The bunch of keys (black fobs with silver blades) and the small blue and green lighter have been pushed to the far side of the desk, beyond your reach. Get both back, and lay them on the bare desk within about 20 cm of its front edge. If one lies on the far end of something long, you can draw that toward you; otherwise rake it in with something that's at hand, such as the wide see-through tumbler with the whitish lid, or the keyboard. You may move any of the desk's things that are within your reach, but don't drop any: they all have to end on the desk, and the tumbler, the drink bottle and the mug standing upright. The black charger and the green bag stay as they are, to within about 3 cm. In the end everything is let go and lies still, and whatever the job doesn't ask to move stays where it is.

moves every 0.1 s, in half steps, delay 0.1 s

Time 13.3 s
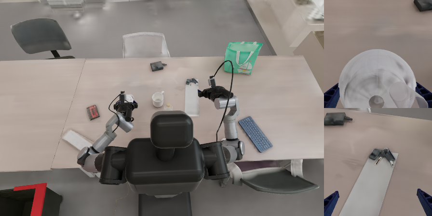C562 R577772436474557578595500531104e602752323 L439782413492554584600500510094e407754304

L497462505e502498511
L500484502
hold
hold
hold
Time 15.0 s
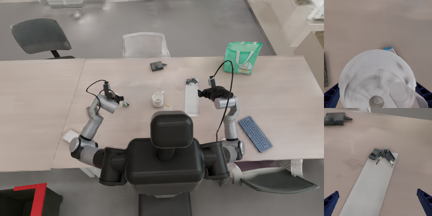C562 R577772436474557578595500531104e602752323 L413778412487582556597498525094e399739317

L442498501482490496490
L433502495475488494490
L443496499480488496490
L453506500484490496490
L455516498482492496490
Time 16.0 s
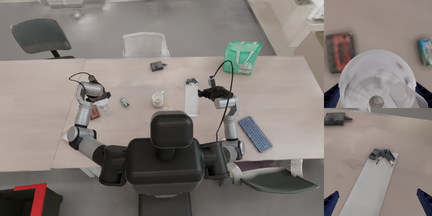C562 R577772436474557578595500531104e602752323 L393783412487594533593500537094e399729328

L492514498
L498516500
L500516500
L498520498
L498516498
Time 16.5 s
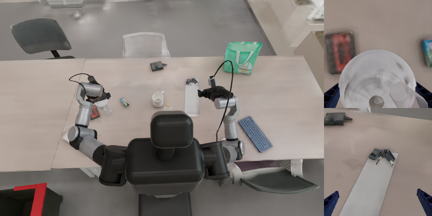C562 R577772436474557578595500531104e602752323 L393786412488594532593499537094e400729328

L498510498498500502514
L498506498500500502510
L500502500500500500509
hold
hold
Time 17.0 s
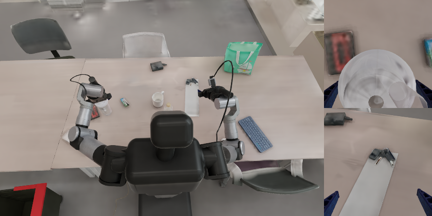C562 R577772436474557578595500531104e602752323 L393788411487594532593500537102e399730327

hold
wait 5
L510494476
L519488451
L521488433
L524486432
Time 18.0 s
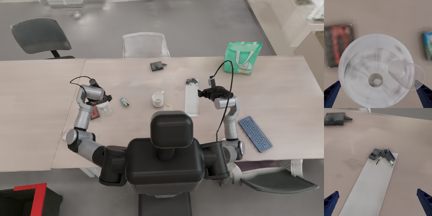C562 R577772436474557578595500531104e602752323 L396785404488594532593499538102e396730322

L522486437
L531494445e475484457
L542502450e477482464
L550520480501500504492
L553534512502496502492
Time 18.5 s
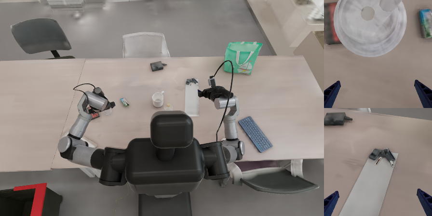C562 R577772436474557578595500531104e602752323 L406786393486593533592500539098e393730315

L538526515500498500495
L527524525500498502490
L528532539502496502491e520506537
L541540544502496500495e527508543
L522526530
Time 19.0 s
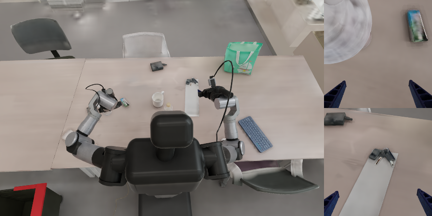C562 R577772436474557578595500531104e602752323 L414793401484593534591500542087e398734321

L524528528500498500491
L528534541502496502491
L541540546502496502495
L524526528
L522524528500496500491
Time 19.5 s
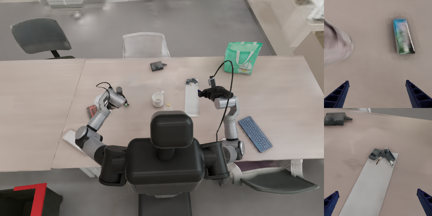C562 R577772436474557578595500531104e602752323 L422801411483592535590500545077e407738330

L523528534502496500491
L529528533502498500494
L519524525
L513514515
L508512512500498502500
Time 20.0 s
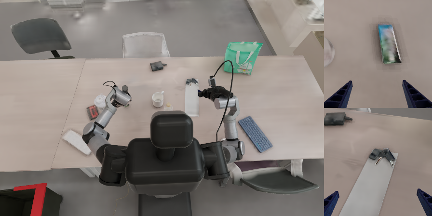C562 R577772436474557578595500531104e602752323 L427806417482592535589500546070e414740335

L509512514
L511512513
L508510510502498500500
L506508508
L506510508
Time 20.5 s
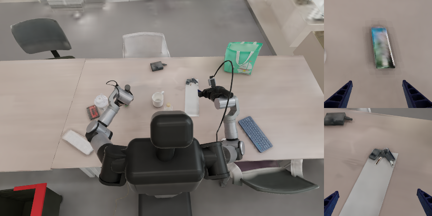C562 R577772436474557578595500531104e602752323 L430808420481591536588499547070e417740337

L506508510
L506508508
L503504503
hold
hold
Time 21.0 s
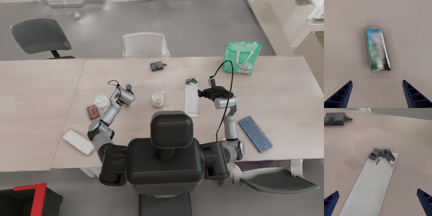C562 R577772436474557578595500531104e602752323 L431809422481591536588499547070e420741339

hold
L494514509
L490526518
L486538524
L486542526
L485542521
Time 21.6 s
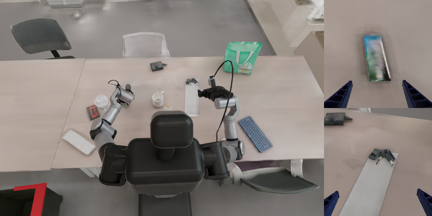C562 R577772436474557578595500531104e602752323 L429816426481591536588499547070e424740341

L485540519
L488538516
L491534512
L492528508
L492522506
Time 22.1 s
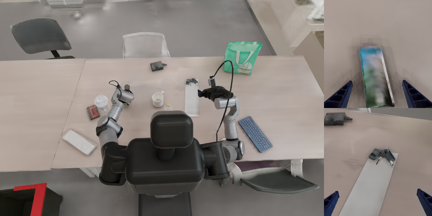C562 R577772436474557578595500531104e602752323 L426825431481591536588500547070e431740345

L496512501500498500460
L498504500500498500460
L500502500500500500460
L498502498498500502462
L500502498500500500465
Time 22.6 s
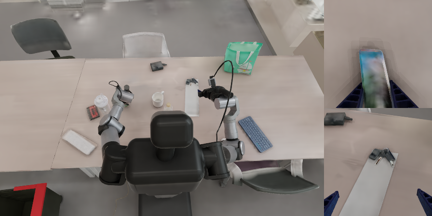C562 R577772436474557578595500531104e602752323 L426826431481591536588500548035e433739346

L500502498500500500465
L497502497500500500465
L497478497
L498456498
L503442505
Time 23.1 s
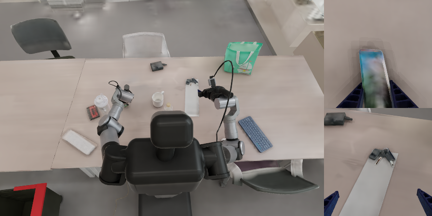C562 R577772436474557578595500531104e602752323 L425821430480591536588500548035e430739346

L505444505
L503466503
L503488503
hold
hold
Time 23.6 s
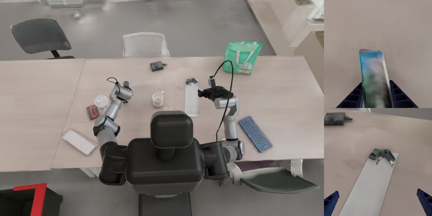C562 R577772436474557578595500531104e602752323 L426815431481591536588500547035e425738343

hold
L504500474
L508500446500502500490
L510504430500506502490
L512502429500508500490
L511502433500508500490
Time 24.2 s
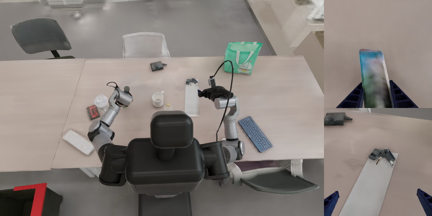C562 R577772436474557578595500531104e602752323 L427816417481591536589500545035e416743334

L511502433500506500490
L512500431500506500490
L510500426500506500490
L509500453
L509500453500506500490
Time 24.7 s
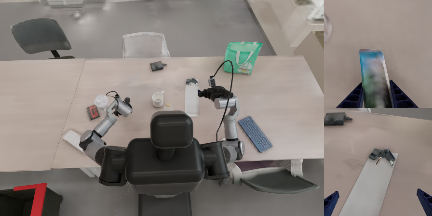C562 R577772436474557578595500531104e602752323 L429816401483591537591500541035e407746321

L507498440
L509502426500506500490e479514440
L509502453e489512459
L509502453
L507498440502504500490
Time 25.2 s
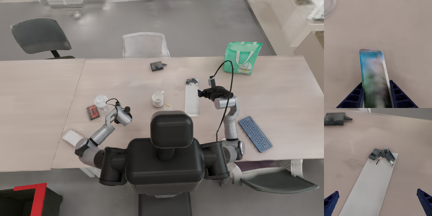C562 R577772436474557578595500531104e602752323 L431816388484591538592500539035e403747312

L509502424500506500490
L507502450
L509502451498504500490
L508500438500506500490
L509504424500506500490
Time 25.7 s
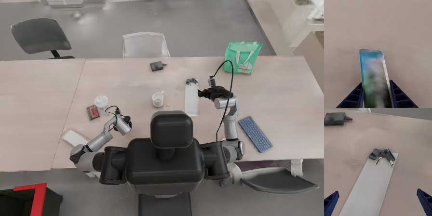C562 R577772436474557578595500531104e602752323 L432816371485591538594501535035e399746300

L509502451e493500457
L511502451498504498490e495500458
L510500439500506498490
L511502425500506500490
L510502449
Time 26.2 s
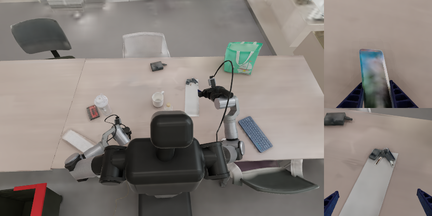C562 R577772436474557578595500531104e602752323 L434817357486591539595501532035e396744289

L511504451498504498490
L508506444500504498490
L510510437498504500490
L509506461
L506512473500504498490
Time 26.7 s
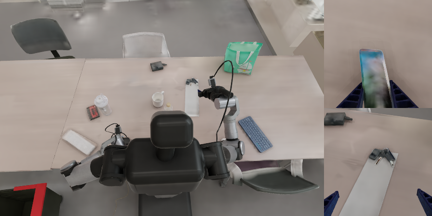C562 R577772436474557578595500531104e602752323 L436819345488591539596500529035e395741279

L505518477
L505520470e509504471
L505516479e509506477
L503510488
L501510494
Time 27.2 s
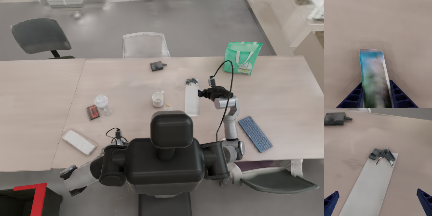C562 R577772436474557578595500531104e602752323 L436822341489591539596500528035e396741275

L502514498
L503516497
L502516498
L502516498
L500510498
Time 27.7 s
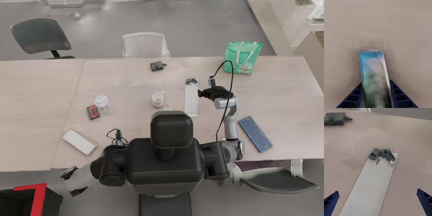C562 R577772436474557578595500531104e602752323 L436825340489591539596500528035e396742274

L502504498
hold
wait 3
L500500500500502500516
L500500500500502500516
L500500500500500500514
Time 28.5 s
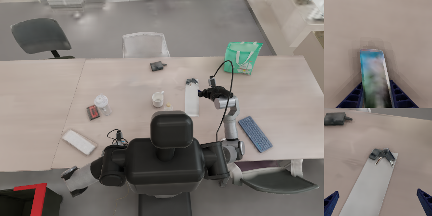C562 R577772436474557578595500531104e602752323 L436826340489591539596500527048e397742274

L500500498
hold
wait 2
L499482504
L498462508
L495448523502500500513
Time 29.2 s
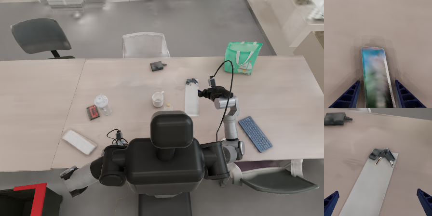C562 R577772436474557578595500531104e602752323 L436823340489592538596500528050e395741275

L493442533502500500513
L488442542502502500538
L487444548502502500532
L487452548504500501529
L489460547504500501514e495500530
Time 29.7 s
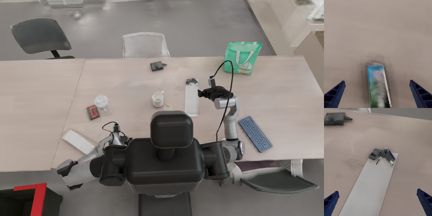C562 R577772436474557578595500531104e602752323 L434810349489592538596500528096e392738282

L494478527502500500507
L497490514
hold
hold
R494522490492504498495
R486546480484510498495
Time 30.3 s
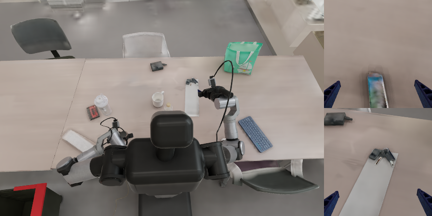C562 R578774435476559577596500530102e601753323 L433807352489591539596500527102e391737284

R475560474478512497487
R475562474478512497490
R476552478482508498494
R479554477480510498489
R479560475478512497490
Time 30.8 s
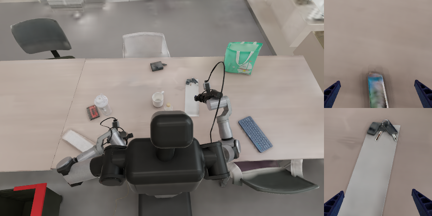C562 R573789429486573567598502518086e596755325 L433807352489591539596500528102e391737284

R475562474478512497494
R477562474476512497489
R477562474476512497490
R477560474478512497494
R477562474478512497489
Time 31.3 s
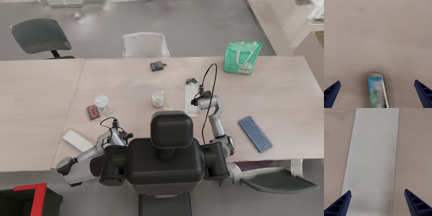C562 R568805422495586551600502506071e589757329 L433807352489591539596500528102e391737284

R479564475478512497490
R481560475480510498494
R484554480484508498495
R489546487488506499495
R492538490492506500500
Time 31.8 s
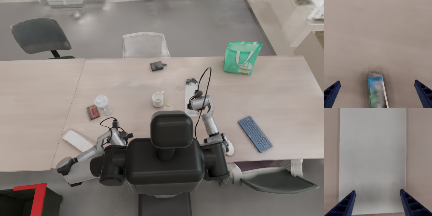C562 R564819416500593537600501497058e582758332 L433807352489591539596500528102e391737284

R494528492494504499500
R493524496
R494520501
R498518500498500500500
R498516498
